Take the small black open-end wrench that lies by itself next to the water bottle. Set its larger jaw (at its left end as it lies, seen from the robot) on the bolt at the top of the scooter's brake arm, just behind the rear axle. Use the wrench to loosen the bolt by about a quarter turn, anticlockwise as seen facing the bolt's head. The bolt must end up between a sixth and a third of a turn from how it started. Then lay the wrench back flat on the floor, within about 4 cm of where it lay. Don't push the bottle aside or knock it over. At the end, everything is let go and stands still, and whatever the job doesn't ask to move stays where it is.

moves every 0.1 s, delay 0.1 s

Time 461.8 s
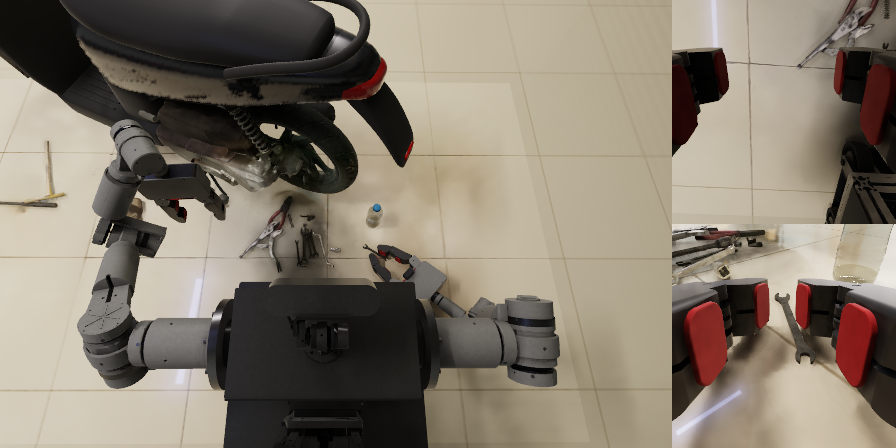C569 R547851352431529567570501571059e630751271 L393773362501600500600499501106e362710324

R503496510499502499527
R503497509499502499532
R503498509500502500511
R501499504
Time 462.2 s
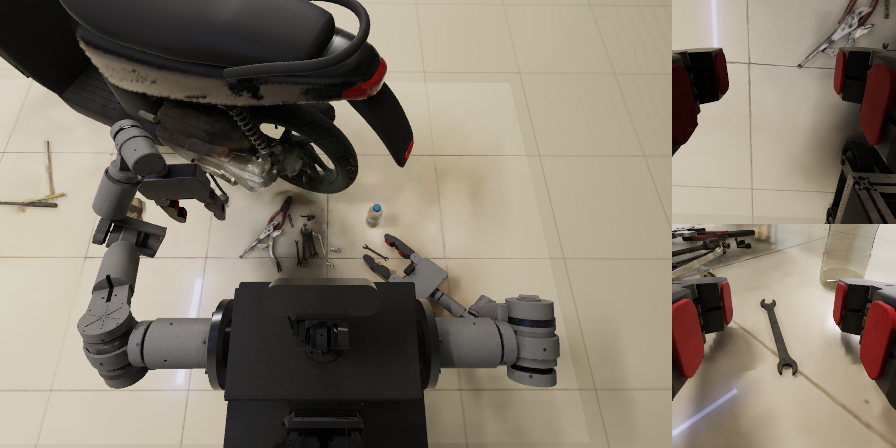C569 R548850356434530569572501569106e633749273 L393773362501600500600499501106e362710324

R501499504500501500500
R502500506
R502500506500502499500
R502500506
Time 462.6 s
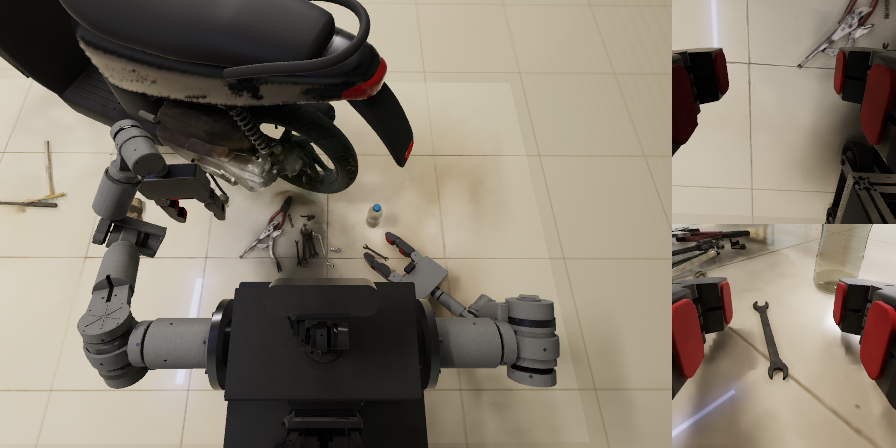C569 R549850358435531570573500568106e633749273 L393773362501600500600499501106e362710324

R502500505
R501500504500501500500
R501500504
R501500504
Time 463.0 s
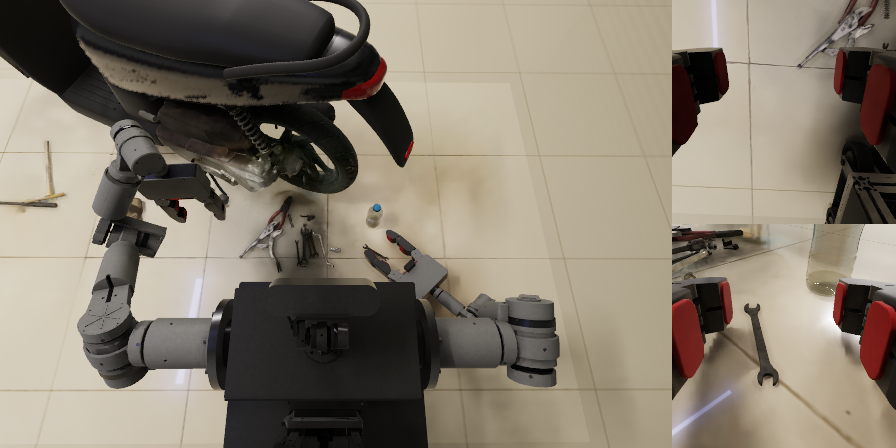C569 R550849360437531571574500567106e634749273 L393773362501600500600499501106e362710324

R501500503500501500500
R501500503
R501500503
R500502501
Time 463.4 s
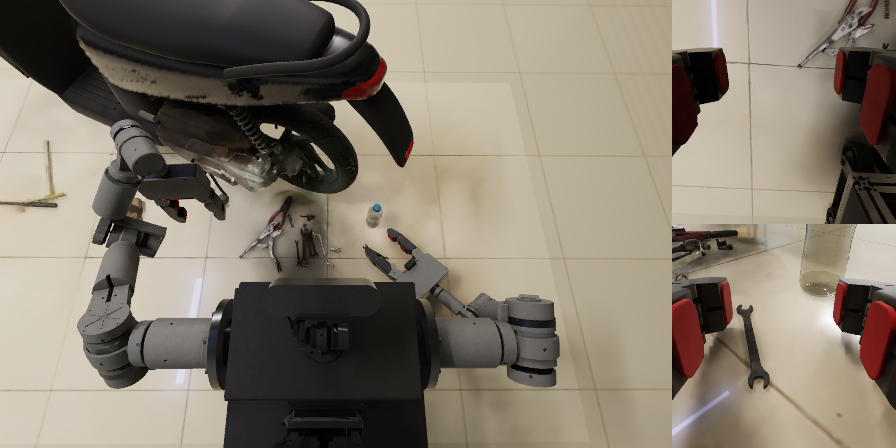C569 R551849362437531572575500566106e633749273 L393773362501600500600499501106e362710324

R500503500
R500503500
hold
R499501500
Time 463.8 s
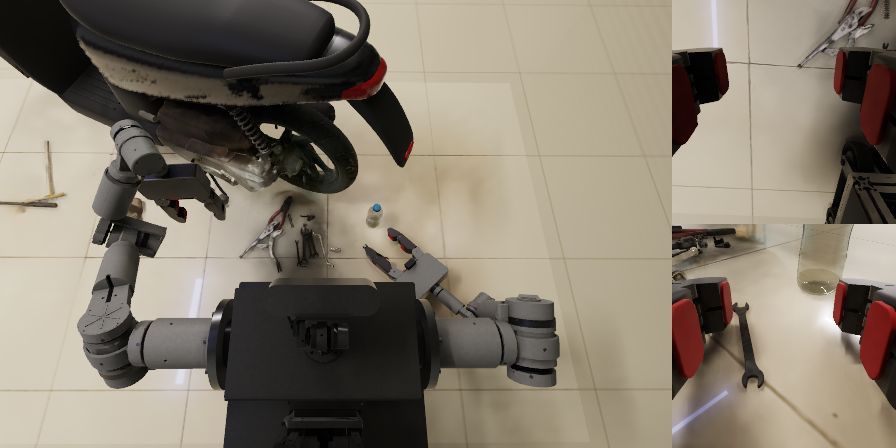C569 R551850363438531572575499566106e632750273 L393773362501600500600499501106e362710324

R499502500
R500503500
R500503500
hold
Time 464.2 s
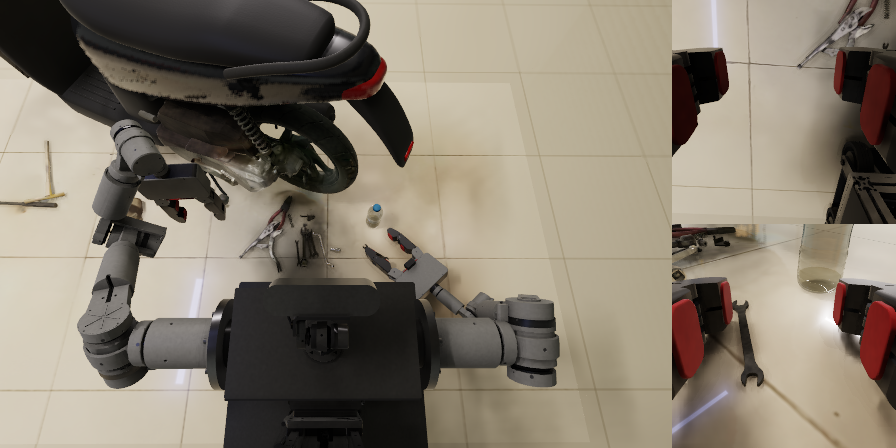C569 R551851363438531572575499566106e631750273 L393773362501600500600499501106e362710324

hold
hold
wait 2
R500501500
R500502500
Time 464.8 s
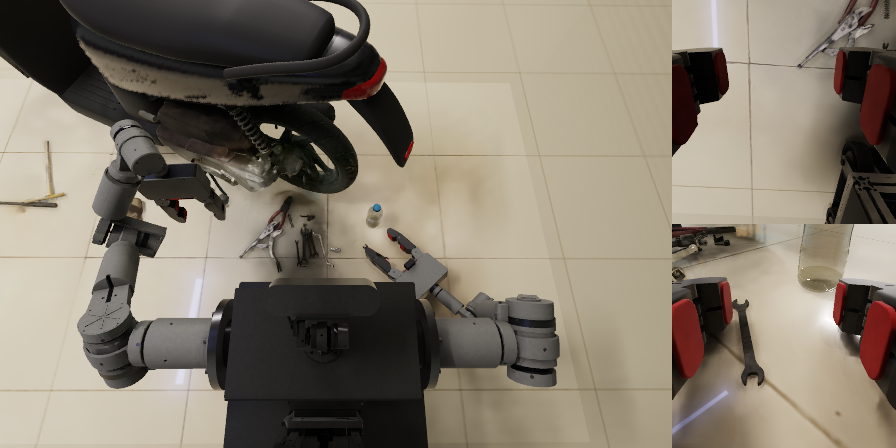C569 R551852363438531572575499566106e630751273 L393773362501600500600499501106e362710324

hold
R500501500
R500502500
R500502500
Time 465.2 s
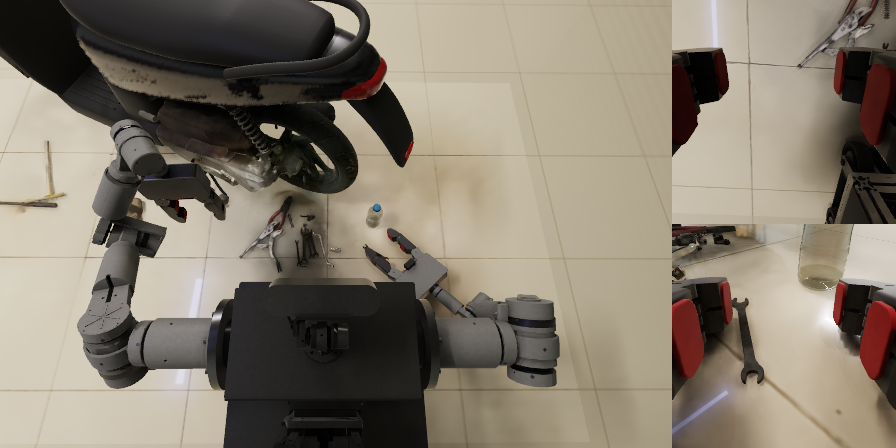C569 R551852363438531572575499566106e629751273 L393773362501600500600499501106e362710324

hold
R500501500
R500502500
hold
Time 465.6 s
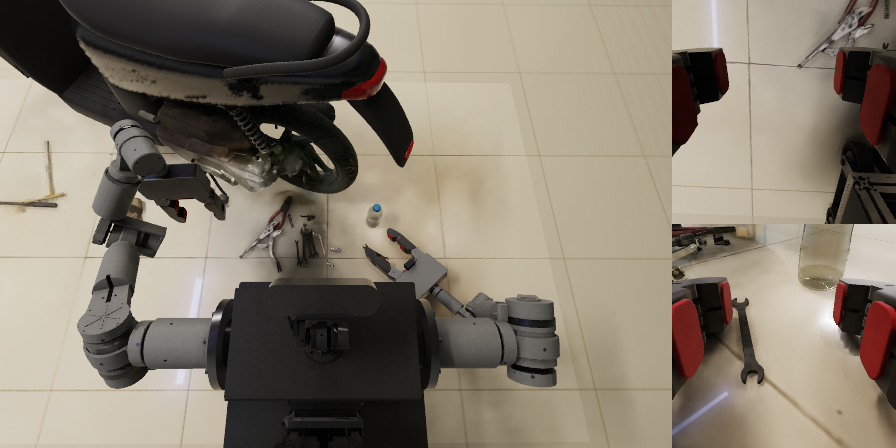C569 R551852363438530572575500566106e628752273 L393773362501600500600499501106e362710324

R500500500
hold
hold
R501500500
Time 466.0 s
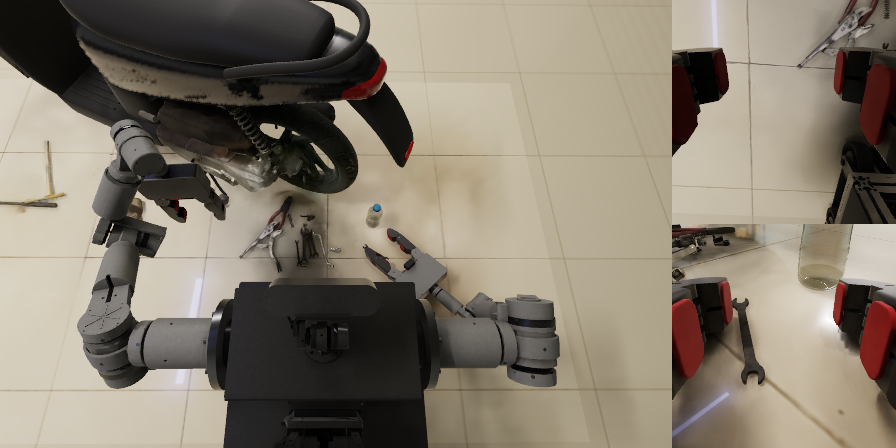C569 R551852363438530572576500565106e628752273 L393773362501600500600499501106e362710324

hold
R501499501
R502499503
R503500503
R503500503
R503500503
R503500503
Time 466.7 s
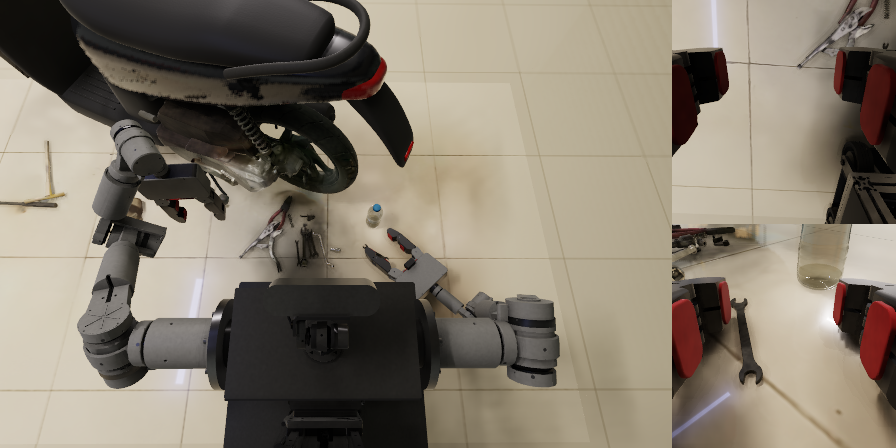C569 R551852363437530572575501566106e628752274 L393773362501600500600499501106e362710324

R503500503
R502499502
R502499502
R503500502
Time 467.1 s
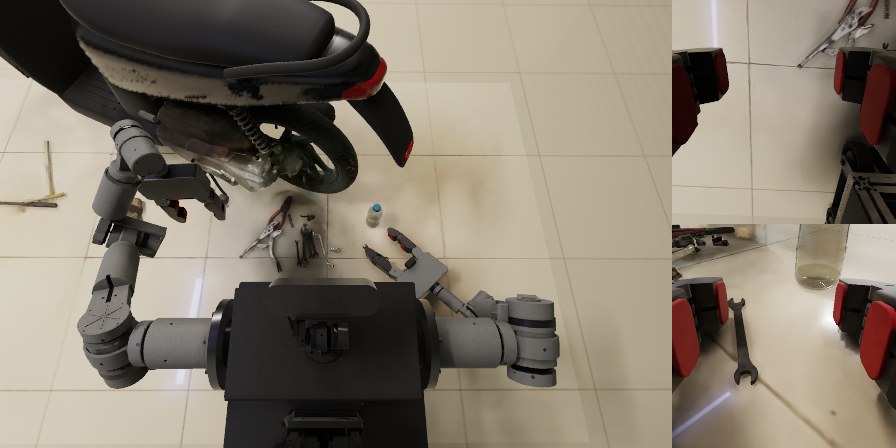C569 R551852364437530572575501566106e628752274 L393773362501600500600499501106e362710324

R503500503
R502500502
R502500502
R503500503
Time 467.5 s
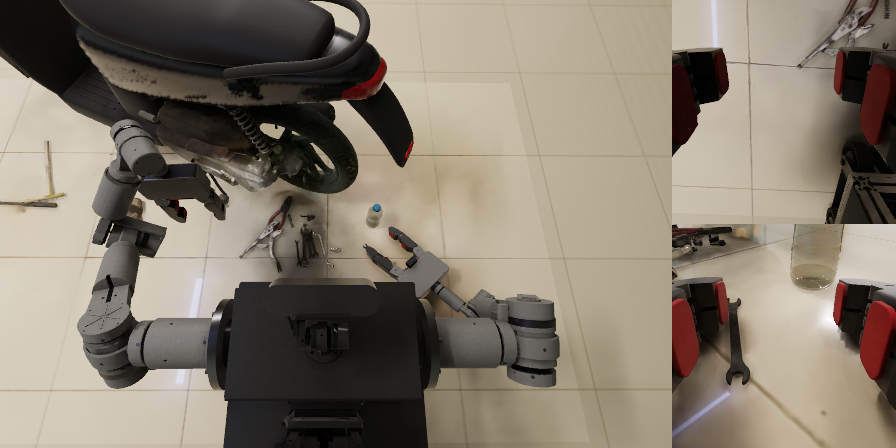C569 R552852365437530572575500566106e627752274 L393773362501600500600499501106e362710324

R502500503
R501500502
R502500502
R503500503
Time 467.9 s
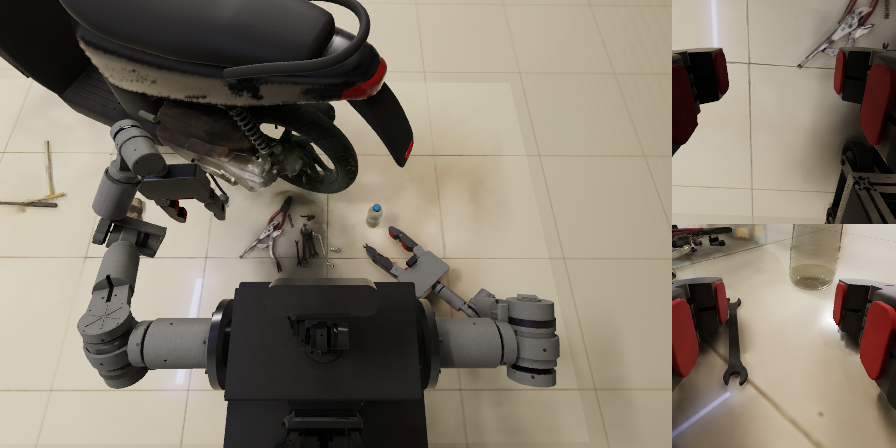C569 R553852365437530571575501566106e627752275 L393773362501600500600499501106e362710324

R503500502
R502500501
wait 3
R500498500
R499495499
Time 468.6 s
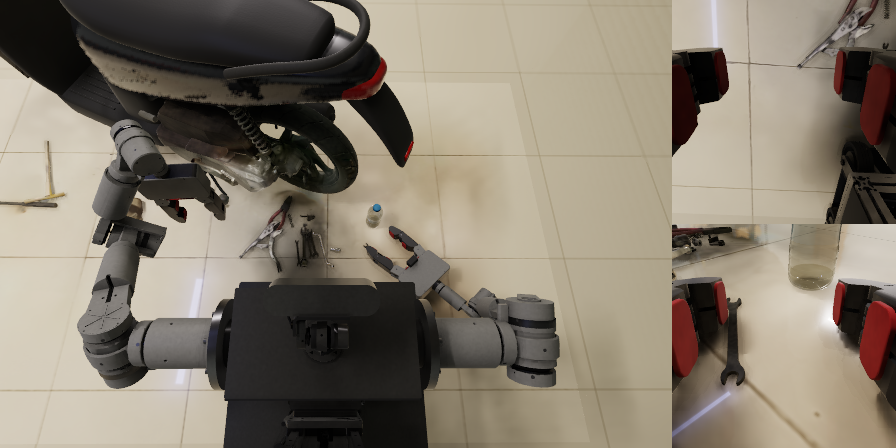C569 R553852365437531571575500566106e627752275 L393773362501600500600499501106e362710324

R497496500500502500500
R495498501500504500500
R495499501500504500500
R495500500499503500500
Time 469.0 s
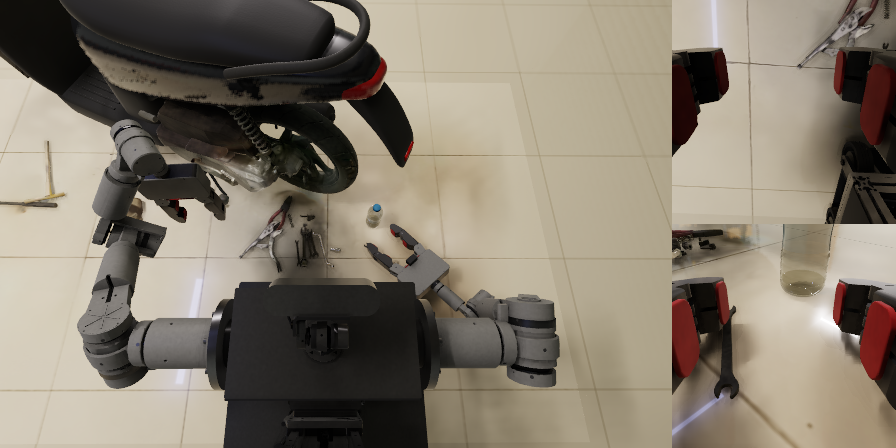C569 R553851367440530574578499563106e630750274 L393773362501600500600499501106e362710324

R495500500499503501500
R496499500500503501500
R496499500500503500500
R497500500
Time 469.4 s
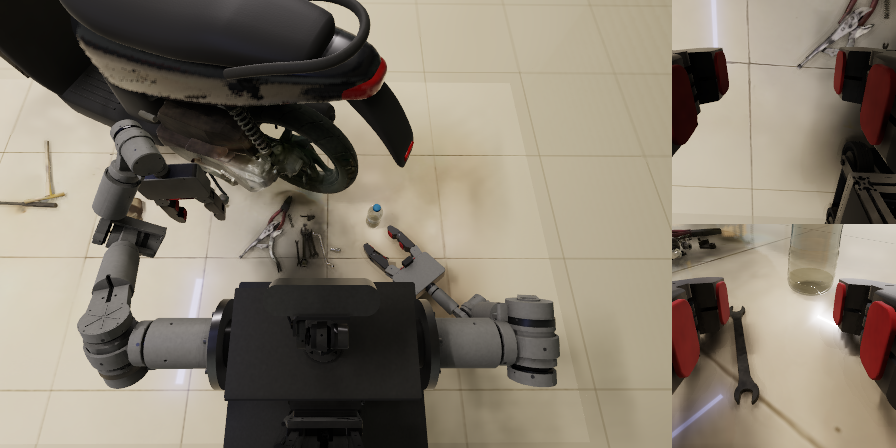C569 R550851366443531576580500560106e630751272 L393773362501600500600499501106e362710324

R497499501500502500500
R497499501500502500500
R497499500500502500500
R497500500500502500500
